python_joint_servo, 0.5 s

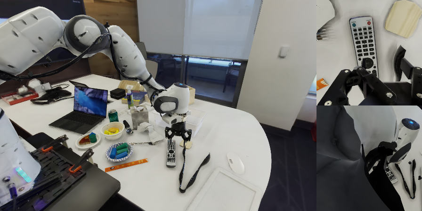R joints -17 60 -15 -90 23 146 116, 569 -348 63, -1 1 -100, 32 -95 -1, 68. Camera -49 -614 642, 76 47 -45, 52 -85 -2
arm.servo_j([-0.305, 1.044, -0.265, -1.566, 0.401, 2.543, 2.018])
arm.gripper.move(0.068)

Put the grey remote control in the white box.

arm.servo_j([-0.274, 0.990, -0.241, -1.671, 0.387, 2.606, 1.932])
arm.gripper.move(0.071)
